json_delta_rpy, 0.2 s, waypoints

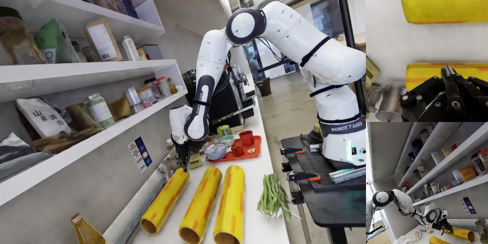R 663 35 129, 29 -3 -96, 10 99 0, 0. Camera 239 763 543, 41 -89 -20, -87 -32 -37

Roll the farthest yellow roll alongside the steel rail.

{"arm": {"position": {"x": 8.2, "y": -3.6, "z": -21.0}, "rotation": {"roll": -0.2, "pitch": 0.5, "yaw": 0.0}, "grip": 0.01}}
